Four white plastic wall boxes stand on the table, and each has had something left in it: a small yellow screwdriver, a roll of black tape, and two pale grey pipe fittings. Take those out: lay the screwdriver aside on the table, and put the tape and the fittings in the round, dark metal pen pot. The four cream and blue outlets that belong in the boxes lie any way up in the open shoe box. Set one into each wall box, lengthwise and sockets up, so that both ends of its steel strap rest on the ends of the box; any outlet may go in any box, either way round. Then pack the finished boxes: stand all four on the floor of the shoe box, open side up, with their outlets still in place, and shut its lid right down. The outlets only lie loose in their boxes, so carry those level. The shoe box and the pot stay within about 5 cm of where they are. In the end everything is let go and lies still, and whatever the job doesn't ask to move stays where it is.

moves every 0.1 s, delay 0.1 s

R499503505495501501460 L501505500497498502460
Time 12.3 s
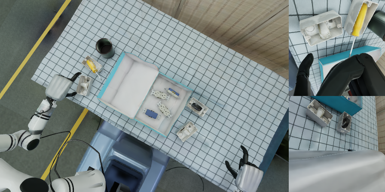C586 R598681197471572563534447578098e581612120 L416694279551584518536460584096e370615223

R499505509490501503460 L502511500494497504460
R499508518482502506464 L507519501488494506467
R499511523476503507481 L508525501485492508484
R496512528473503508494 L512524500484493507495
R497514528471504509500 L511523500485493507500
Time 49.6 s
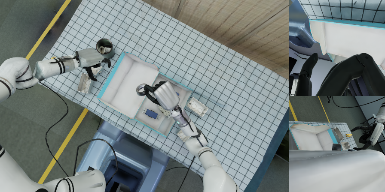C586 R500670267412547507469431566018e559627191 L452682289541570441559529575080e407576245

L563476481487500488500
L562477481487500488500
L558479482487500489500
L554481483489500490500
L538487487493500493500
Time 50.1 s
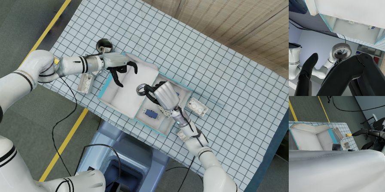C586 R500670267412547507469431566018e559627190 L483670280556543429563534570080e418575247

L526491491495501495500
L512496495497501498500
L505499498
hold
hold
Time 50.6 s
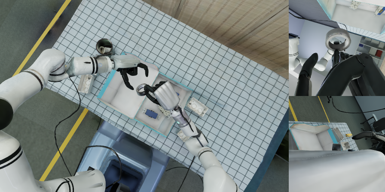C586 R500670267412547507469431566018e559627190 L492666277558535426565535567080e422576248

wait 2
L502506493
L505512489
L507514486
L506514487
L505511490
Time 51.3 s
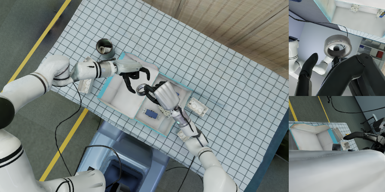C586 R500670267412547507469431566018e559627190 L494671273557536426566534567080e422577249

L503508492
L502504496500499500460
L501501499500499500460
L500500500500499500460
L499500500500500500460
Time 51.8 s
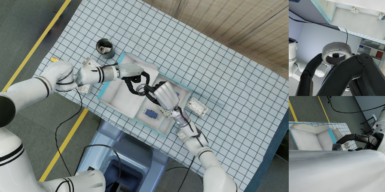C586 R500670267412546507469431566018e559627190 L496673270557535426565534567053e421579250

L500500500500500500460
L500500500500500500460
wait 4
R501500500499500499524
R501500500499500500524
R500500501500500500515
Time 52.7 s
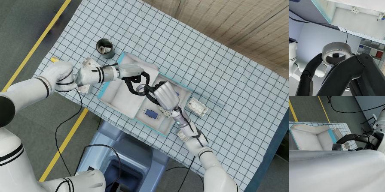C586 R500670267412547507469432566023e559626190 L496673270557535426565535567053e421579250

R497499499501499500505
R498499498
R499499499
hold
R506493496 L495505504
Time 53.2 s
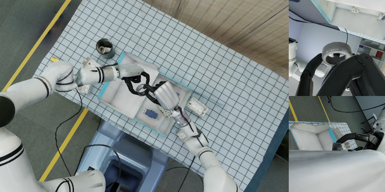C586 R500670267412547507469432566030e559626190 L496673270557535426565535567053e421579250

R512486492 L490510507
R521487491500500496500 L488513517504497498490
R524492490500500492500 L489512526508494495490
R522512497501499482540 L488512541512489491490
R518532504502498474540 L486515552516486489490
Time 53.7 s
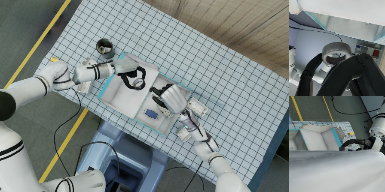C586 R508666263417555507462434565039e564618189 L491678280562541433564524573053e416586252

R514540507502498471530 L479516554515485493490
R514540507502498471516 L475515552515485497490
R515540506501498471509 L467512548513485506490
R515539506501498471500 L461510542510485512490
R514539507501498471500 L455506537508485518490
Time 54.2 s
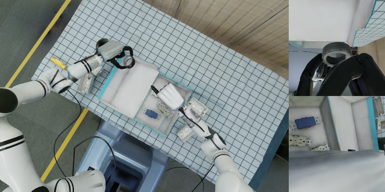C586 R516686267455589508432460561077e562612192 L477686306574557464544499590053e408598253

R514539507501498472500 L451505535506484522490
R513536506501499475500 L451504533505484523490
R511534504501499477500 L453504534505485524490
R507524503500499484500 L463508527504488519490
R503515501499500491500 L474511522504491514490
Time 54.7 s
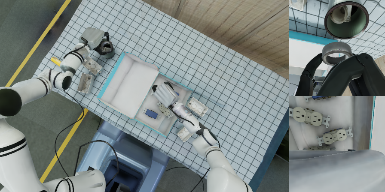C586 R523704270500599511418493557077e557611196 L451690325551586490518501598053e417590253

R502507501500500496500 L487521511502496508490
R499503500 L498525504
L501523499
L500516499
L501507501
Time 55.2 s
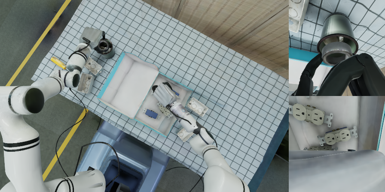C586 R524707270506599511418498557077e555611197 L446699329542591495513500599053e424597255

L500502501
hold
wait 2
R512503500
R523506500
R537512499500499499500
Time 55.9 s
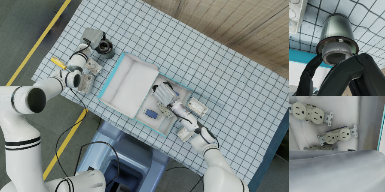C586 R526707271505599511418497557077e555613197 L446701329542591495512500599053e424598255

R541515499
R528520498
R511523498
R500520497
R502514498
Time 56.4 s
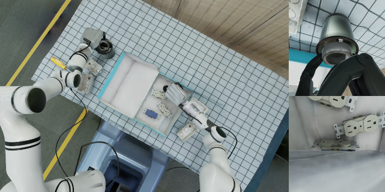C586 R539715271505599511418498557077e556625193 L446700329542590495512500599053e424598255

R501507498500499500460
R501503498500499499460
R501501499499500499460
R501501499499501500460
R502502499500500500460
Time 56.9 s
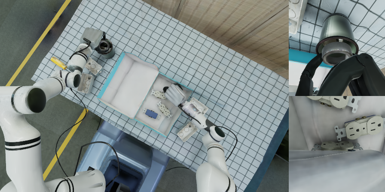C586 R538717271505599511417498556066e555628192 L446700329542590495512500599053e424598255

R502502499
R501501499
R501501499
hold
hold
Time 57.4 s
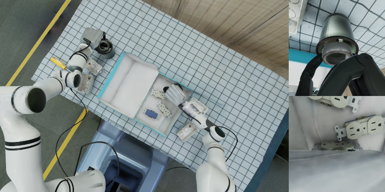C586 R539717271505599512417498556066e555629192 L446700329542590495512500599053e424598255

L500500500500499500525
L500500500500499500525
L501500499500500501520
L500500499500500501506
hold
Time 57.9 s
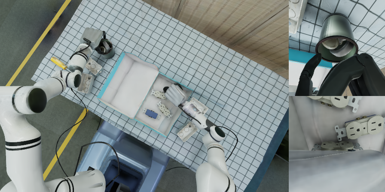C586 R539718271505599512417498556066e555629192 L446700329542591496512499599066e425598255

hold
hold
R500490499 L500490500
R500479499 L500479500
R499458503 L506468489501506499500
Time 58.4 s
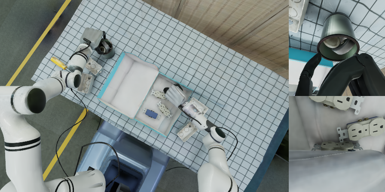C586 R539717269506599510417500556066e557624192 L446698328542591495512500599066e424595255

R499442507 L511463477502511498500
R497436508502501502490 L518465463502517497485
R495437507501501502490 L520468456503522496485
R479454512497505510490 L518474457503524496495
R465470516493509517490 L513477464503525496500
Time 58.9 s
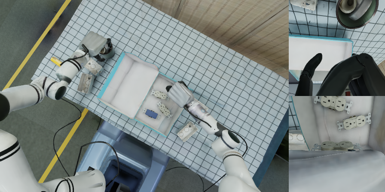C586 R538692270503600508419498558066e560600195 L455682312542589486541495591057e414582250

R455483517490511521490 L509482472504526496500
R452486519490513523490 L506485479505527496500
R450489519490513524490 L505487482505528497500
R449489518489512524490 L505487483505529497500
R450489518489513524490 L506489482505529497500
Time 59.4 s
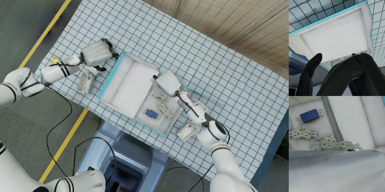C586 R516686277464593491438484577066e553599199 L461674297539587470579486560057e403582247

R449489518490513524490 L507490482505529497500
R450489518489513524490 L508490483504527497500
R450488518489513524490 L507491484504525497500
R450489517489513524490 L505494489503518498500
R449489516488513525490 L504496492502511498500
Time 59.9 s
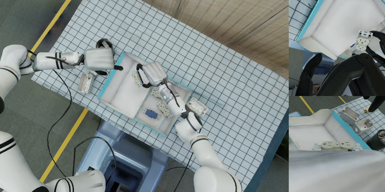C586 R492683285427567486467483593066e545605203 L465668288527588460596478517057e405590250

R453489516489512523490 L502498496501505499500
R458490515491511520490
R470492511494508515490
R479492507496505511490
R490493505499503506490
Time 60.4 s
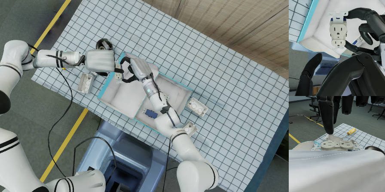C586 R473681291408538492489493599066e536612205 L466668287525588459597477510057e406593251

R494493503
R497493503
R497493503
R497493502
R497494502
